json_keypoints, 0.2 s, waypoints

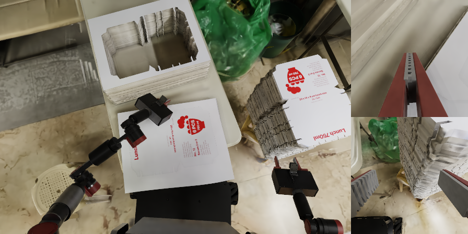R 317 -412 86, 79 -2 -61, -2 -100 1, 70. L 564 102 49, 55 -43 -72, -62 -78 0, 0. Camera 199 17 1141, 26 4 -97, 6 -100 -2
{"right": {"points": [222.9, -408.8, 159.9, 318.3, -366.5, 85.5, 316.7, -456.5, 86.6]}, "left": {"points": [497.7, 153.7, 134.7, 557.3, 94.0, 48.8, 569.7, 109.7, 48.8]}}

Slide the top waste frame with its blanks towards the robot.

{"right": {"points": [222.9, -408.7, 159.8, 318.3, -366.5, 85.5, 316.6, -456.4, 86.6]}, "left": {"points": [489.5, 154.5, 128.0, 547.0, 92.7, 42.2, 559.9, 107.9, 42.2]}}
